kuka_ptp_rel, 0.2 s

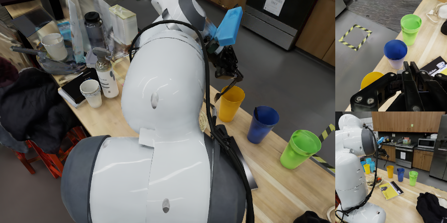R joints 12 -1 28 -105 -45 95 -67, 527 207 322, 39 -61 -69, -88 -46 -10, 8. Camera -2 -39 821, 43 46 -78, 73 -68 0

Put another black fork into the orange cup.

PTP_REL {A1 1.63, A2 6.83, A3 -0.36, A4 8.54, A5 -8.04, A6 -2.01, A7 -5.67}
GRIP(0.4)
